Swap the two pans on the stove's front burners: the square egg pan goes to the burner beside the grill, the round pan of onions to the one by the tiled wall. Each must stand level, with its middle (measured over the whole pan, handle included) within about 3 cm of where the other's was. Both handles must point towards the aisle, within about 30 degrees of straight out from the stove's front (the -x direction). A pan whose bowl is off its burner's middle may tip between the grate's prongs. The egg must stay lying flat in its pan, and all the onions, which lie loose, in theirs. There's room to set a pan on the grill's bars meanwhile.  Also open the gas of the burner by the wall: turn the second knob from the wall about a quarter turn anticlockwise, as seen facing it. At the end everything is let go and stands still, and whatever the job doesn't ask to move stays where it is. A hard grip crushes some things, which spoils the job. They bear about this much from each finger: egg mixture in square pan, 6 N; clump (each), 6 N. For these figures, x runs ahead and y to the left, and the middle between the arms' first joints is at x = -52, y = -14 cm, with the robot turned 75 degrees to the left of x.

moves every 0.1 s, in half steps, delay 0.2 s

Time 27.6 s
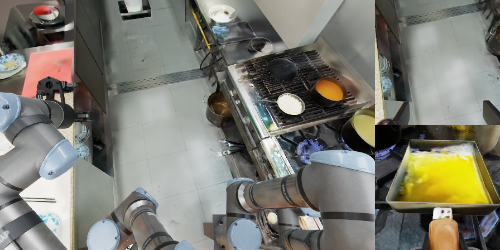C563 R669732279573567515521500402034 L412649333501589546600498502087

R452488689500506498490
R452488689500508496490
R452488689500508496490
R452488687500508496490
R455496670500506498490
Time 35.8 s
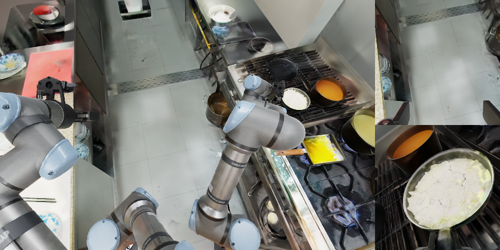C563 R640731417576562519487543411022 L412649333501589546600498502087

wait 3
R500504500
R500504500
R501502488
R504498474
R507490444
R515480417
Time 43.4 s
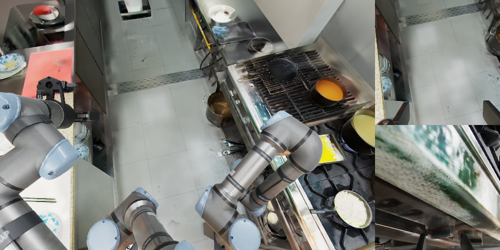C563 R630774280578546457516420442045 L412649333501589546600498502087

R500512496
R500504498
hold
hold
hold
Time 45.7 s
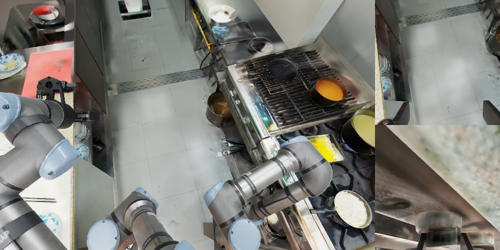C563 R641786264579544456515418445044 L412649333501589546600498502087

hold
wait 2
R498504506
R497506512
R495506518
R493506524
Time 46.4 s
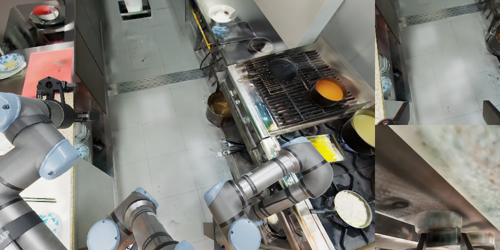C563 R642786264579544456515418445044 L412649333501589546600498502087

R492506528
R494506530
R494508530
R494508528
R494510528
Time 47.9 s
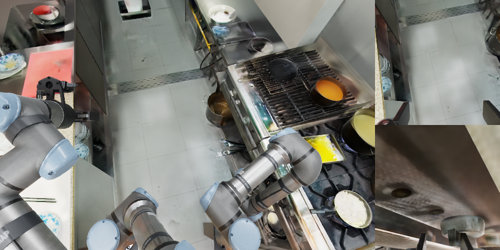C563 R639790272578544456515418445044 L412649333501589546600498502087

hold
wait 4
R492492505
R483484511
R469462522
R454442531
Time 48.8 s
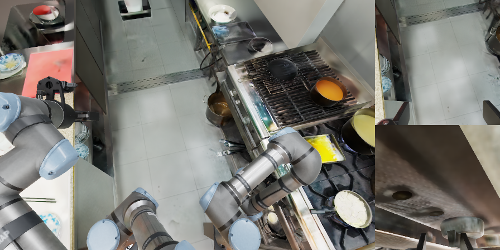C563 R639790273579544456515418445044 L412649333501589546600498502087

R443422543502500502513
R437406552504502504513
R438402560506502504534
R440402566508504506534
R448418559506504504532
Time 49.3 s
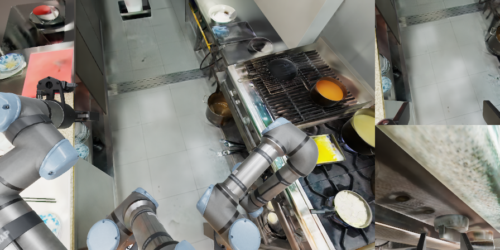C563 R632781279578545456515419444049 L412649333501589546600498502087

R457432551506504504530
R470454534504504504517
R481472521502502502509
R489486509
R494494504
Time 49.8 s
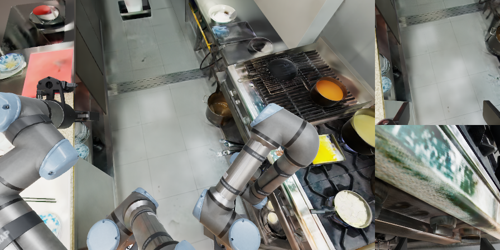C563 R626769287576548456516421441086 L412649333501589546600498502087

R496498502
hold
hold
hold
hold
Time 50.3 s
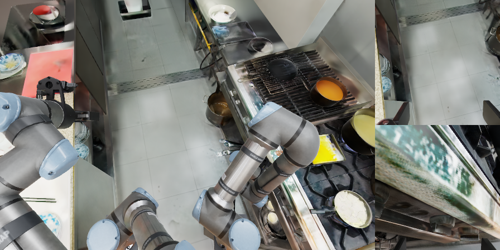C563 R624768288576548456516421441087 L412649333501589546600498502087

hold
hold
hold
hold
hold
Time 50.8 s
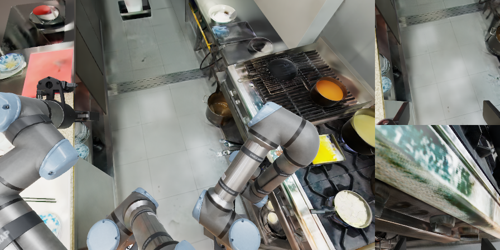C563 R624768288576548456516421441087 L412649333501589546600498502087

hold
hold
hold
hold
hold
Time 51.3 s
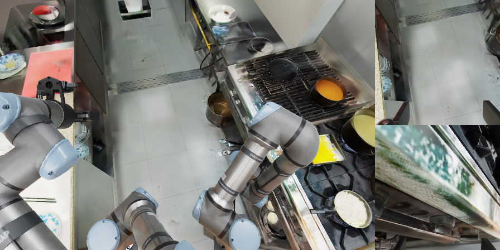C563 R624768288576548456516421441087 L412649333501589546600498502087

hold
hold
hold
hold
hold
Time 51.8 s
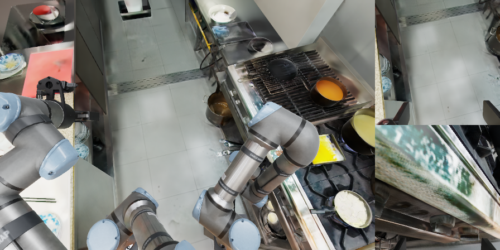C563 R624768288576548456516421441087 L412649333501589546600498502087

done
